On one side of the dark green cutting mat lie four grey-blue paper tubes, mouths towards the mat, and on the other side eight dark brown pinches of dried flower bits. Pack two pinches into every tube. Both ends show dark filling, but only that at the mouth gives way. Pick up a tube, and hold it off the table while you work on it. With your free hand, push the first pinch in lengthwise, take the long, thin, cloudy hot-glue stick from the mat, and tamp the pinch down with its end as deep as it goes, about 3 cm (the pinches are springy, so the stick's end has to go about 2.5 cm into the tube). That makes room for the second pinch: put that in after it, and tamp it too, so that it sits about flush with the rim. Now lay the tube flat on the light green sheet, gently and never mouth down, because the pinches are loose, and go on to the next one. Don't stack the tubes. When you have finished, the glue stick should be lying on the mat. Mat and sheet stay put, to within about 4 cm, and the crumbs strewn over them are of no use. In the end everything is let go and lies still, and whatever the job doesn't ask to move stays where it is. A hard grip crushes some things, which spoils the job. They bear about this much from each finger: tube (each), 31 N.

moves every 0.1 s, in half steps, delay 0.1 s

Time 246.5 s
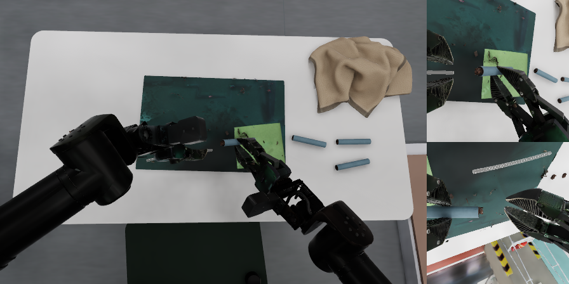C580 R527694284449548571523428565017e595616174 L504691280559580509513501401021e415605215

L436582492501496480500
L450562493500496486500
L463546496497496492500
L488516502
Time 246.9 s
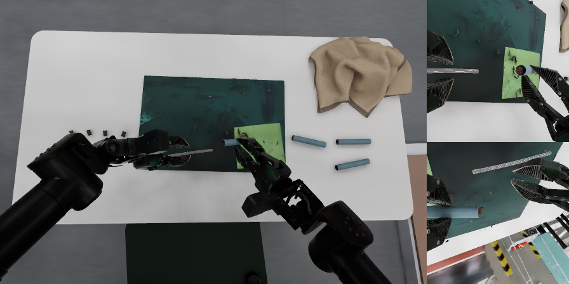C580 R527694284449548571523428565017e595616174 L493705278570571510514500401021e413610209

L496506501
hold
hold
L500508502500502500500
L504516501
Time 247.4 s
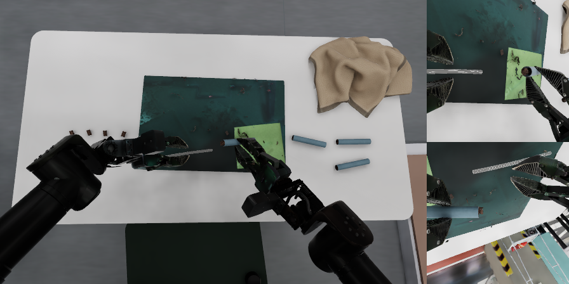C580 R527694284449548571523428565017e595616174 L493706278570571510514500401021e416611209

L506526501
L508532501500504502500
L506526499
L502516502
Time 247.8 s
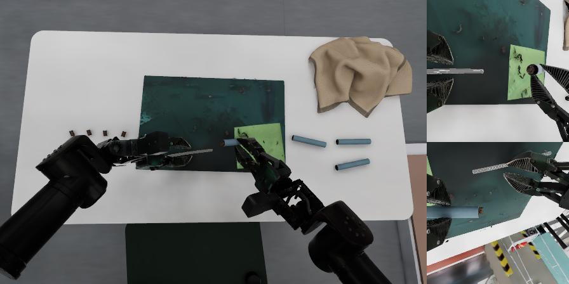C580 R527694284449548571523428565017e595616174 L495711278570571509512500401021e421612210

L498508502
L498504500
hold
hold
